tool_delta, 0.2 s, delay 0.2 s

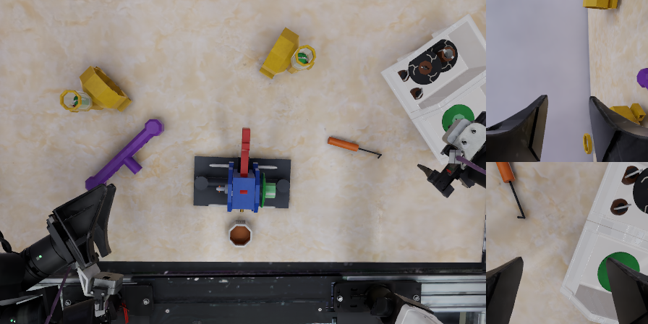R 392 670 -52, -48 78 41, 56 -8 82, 89. L -211 580 -120, 85 11 52, -1 98 -19, 45. Camera 783, 3 99 -11, 100 -3 0

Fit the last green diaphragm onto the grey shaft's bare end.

R463541494498482521501 L500500500500500500501
